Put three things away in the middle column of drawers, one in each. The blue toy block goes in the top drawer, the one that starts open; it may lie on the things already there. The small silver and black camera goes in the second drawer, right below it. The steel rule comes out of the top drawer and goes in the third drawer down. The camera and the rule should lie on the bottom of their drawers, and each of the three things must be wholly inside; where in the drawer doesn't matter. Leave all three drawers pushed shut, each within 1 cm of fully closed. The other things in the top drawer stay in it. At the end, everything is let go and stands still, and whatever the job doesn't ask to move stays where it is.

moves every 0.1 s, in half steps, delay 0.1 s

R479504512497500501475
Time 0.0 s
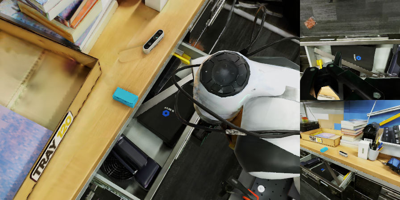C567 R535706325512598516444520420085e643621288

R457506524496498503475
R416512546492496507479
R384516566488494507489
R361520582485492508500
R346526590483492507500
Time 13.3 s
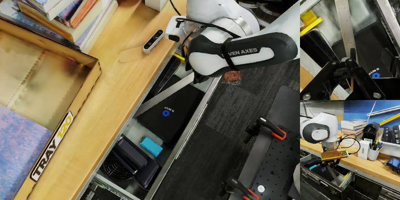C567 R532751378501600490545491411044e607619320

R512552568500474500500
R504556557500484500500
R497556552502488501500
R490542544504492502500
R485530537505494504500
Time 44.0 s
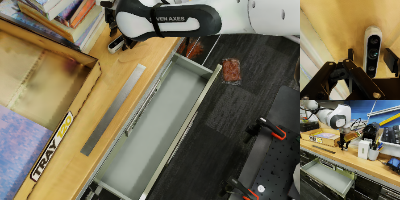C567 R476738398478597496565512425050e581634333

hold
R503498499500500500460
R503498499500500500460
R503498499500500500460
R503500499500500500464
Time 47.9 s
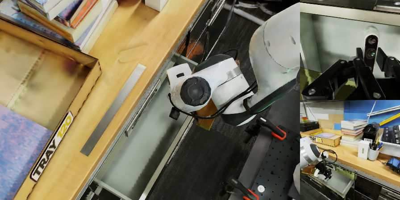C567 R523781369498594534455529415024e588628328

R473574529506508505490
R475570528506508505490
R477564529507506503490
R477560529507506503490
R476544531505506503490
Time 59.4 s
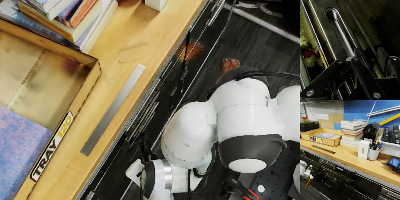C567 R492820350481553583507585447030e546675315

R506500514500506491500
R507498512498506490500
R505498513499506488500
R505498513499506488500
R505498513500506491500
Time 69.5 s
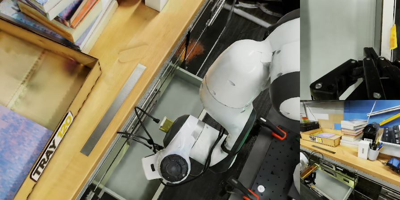C567 R518807331505594534587512452000e567645330

R517506484493500497500
R511504485
R511504487
R511504487
R510504489
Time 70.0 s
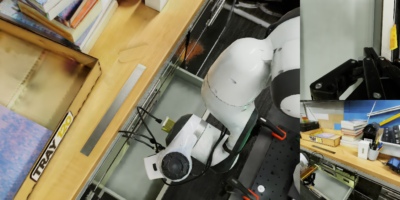C567 R520808330507595532587510451000e567645331

R507504490
R506502492
R502502496
hold
hold
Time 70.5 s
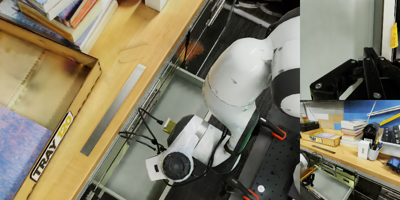C567 R521808328507595530587508452000e567645331

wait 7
R490474506
R484446510
R478416514
R474394521
R481390522504498502540
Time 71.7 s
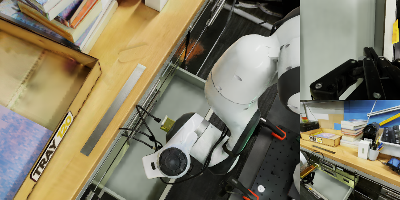C567 R519803328507596527587507451000e570642330

R489396523506498501540
R490378522504498497540
R486360520502500496535
R479334521497500496526
R475318524496498498517
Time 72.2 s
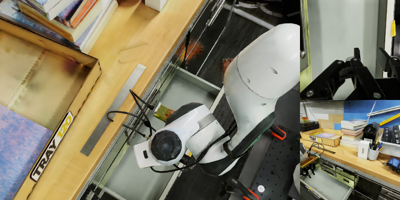C567 R513784329507597523586506450036e583631325

R478310523496498498508
R479308521497498496500
R473310518496498498500
R465310517495498497500
R444332524489498499500
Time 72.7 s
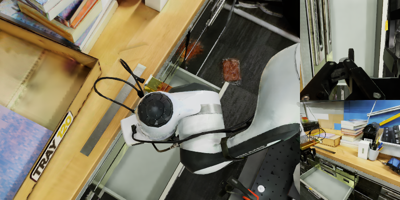C567 R507751332506598517586503450049e600620313

R425354533487498500500
R394404549481498502500
R372446563479500503500
R366490567477500502500
R368520563475502501500
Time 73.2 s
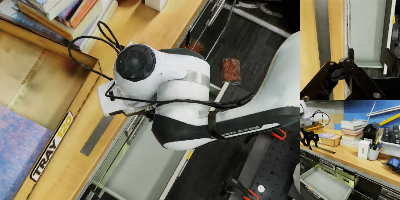C567 R492728339501599511587505451049e602620312

R392532550480500499500
R415528539486500498500
R446516525491500496500
R470504517
R485496513
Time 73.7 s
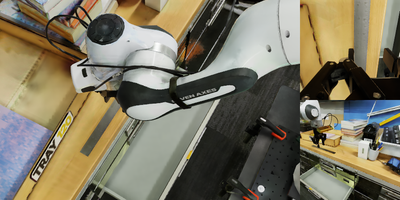C567 R476732346498600499586501450049e590626325

R493494510503500495500
R496496509503500495500
R497498507503500495500
R497500507504498495500
R495502506
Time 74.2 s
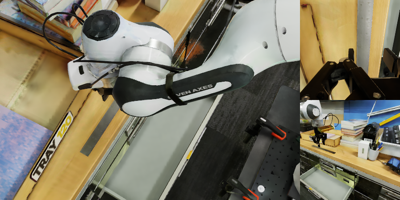C567 R475731346499600499587500450049e588627326

R496504505
R496502503
hold
hold
hold
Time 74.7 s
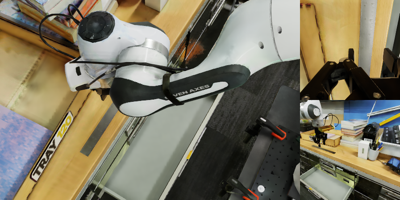C567 R475732347500600500587500451049e587628327

hold
hold
hold
hold
R502516501
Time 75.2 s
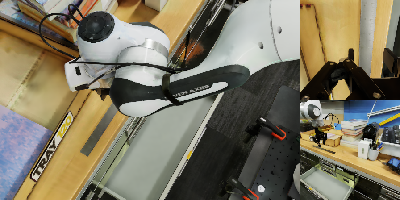C567 R475732347500600500587500450049e587628327

R499534502
R499546502
R498552499
R495546497
R492536498
R492528498
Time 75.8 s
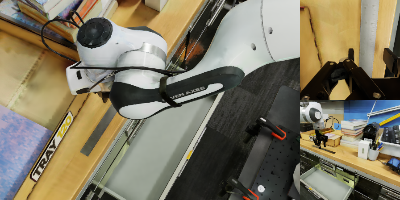C567 R475737347502600500587498450049e585630328

R494524499
R494524499
R496524498
R495520497
R495516497
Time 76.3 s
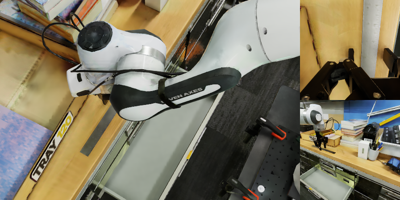C567 R475740347502600500587498450049e584631329

R496514498500498504460
R496514498500498504460
R499516497498498504460
R504518495499498502465
R504520495497500501474
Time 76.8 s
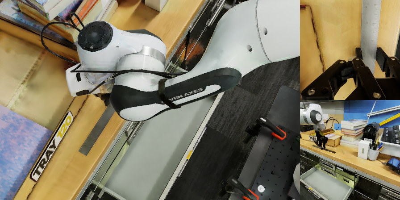C567 R474740348501600501587500450026e584631329

R504520495497500501475
R504520495497500501475
R504520495
R504520495
R504520495
R504520495
R504498495
R504476495
R504464495
R504450495
R504452495
R505458494
R506468492
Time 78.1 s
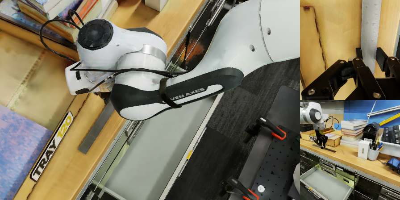C567 R474737348500600502587501450026e585630328

R507474490
R504480491
R503486495
R501492498
hold
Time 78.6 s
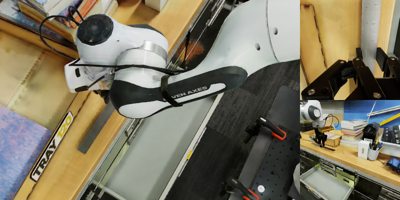C567 R474733347501600500587500450026e586629327

hold
R501504503
hold
hold
R498504499
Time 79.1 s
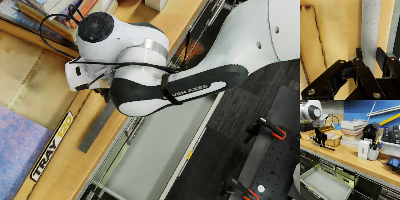C567 R475733347501600500587499451026e587628327

R498504499
R498504499
R498504499
R498504499
R513486491
R527468484
R565464471504504500490
R601462464512508499490
R644478454517512497490
R671492449521516499490
R667526458523522502490
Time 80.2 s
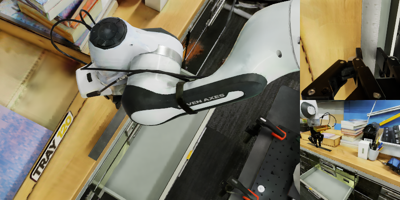C567 R485730340503600500586497449026e594624320

R652556471524526505490
R616600489525528508490
R581634501523528509490
R549658513520526510490
R526672519517524510490
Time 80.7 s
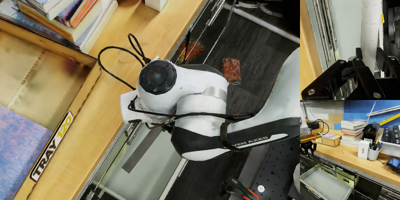C567 R508744335504599511578503438026e605619309

R506674516511520510490
R492674512506518512490
R483668507501514512490
R478660505498512513490
R471654500497508512490
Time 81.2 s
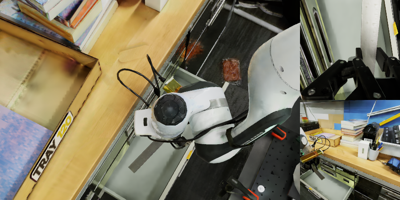C567 R512774338503598518571511430026e591626324

R465650499497506512490
R464648501498504513490
R464650501498504513490
R467642500498502513490
R468634498497502510490
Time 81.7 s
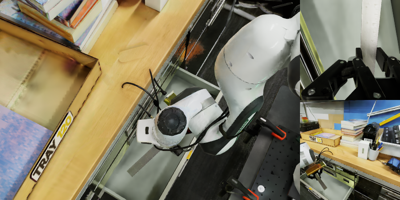C567 R511800340499599516568513427026e574641335

R472608498498500508490
R475584497500500509490
R477562498501498507490
R480546495501498507490
R483528494501498507490
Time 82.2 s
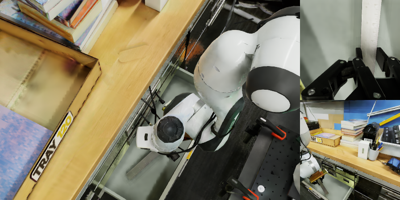C567 R509818340497599515567513427026e562655337

R485516495499498506490
R489508495
R491502496
R494502495
R496502494
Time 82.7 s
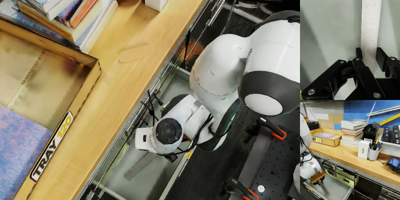C567 R507820340496599515567514427026e560657337

R496502494
R497502496
R497502496
hold
hold
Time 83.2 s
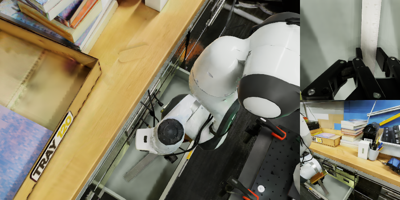C567 R507821339494599515567515427026e559658336

hold
hold
hold
R500498500500500500515
R500498500500500500515
R500498500500500500515
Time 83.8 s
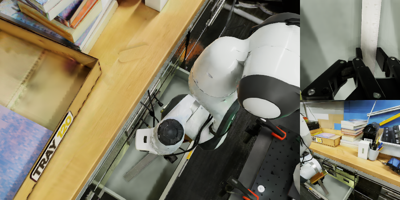C567 R507821339494599515567515427030e559658336

R502498501500500500507
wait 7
R503470499
R504442497
R506394496
R513356495
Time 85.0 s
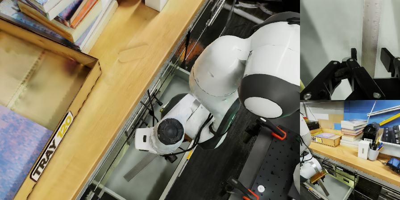C567 R506818339493599515567516427041e561655335

R525350494503502495500
R537358493505502494500
R551394473505506494460
R558426457503510493460
R573456417503524495463
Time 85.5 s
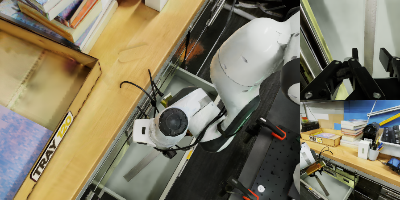C567 R504796337490598515564518425032e573640333

R584474385504538497473
R589482356505548498483
R590484344508550502493
R584484361510548503500
R577486382512546503500
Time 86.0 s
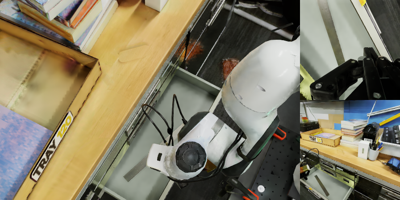C567 R517794312493599514545516412000e576634321

R559510424510536503500
R542536454510526503500
R522574486509516500500
R510606507508510497500
R490610515508506497500
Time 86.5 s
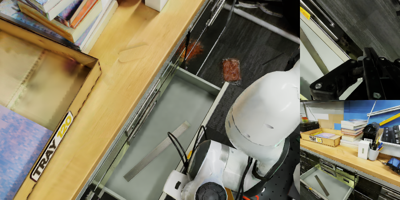C567 R526797297493598518527519406000e574634312

R477604516507502499500
R462578515507500503500
R455552516508500506500
R449530518508500506500
R448516520510498507500
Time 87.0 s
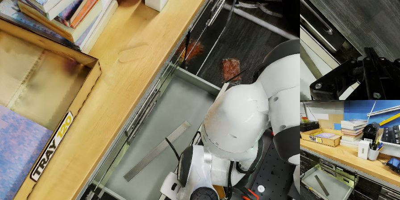C567 R524811300493597521525522406000e562644311

R446510525512498508500
R446510530514498509500
R432510540517498510500
R410510554523498513500
R391510565525498517500
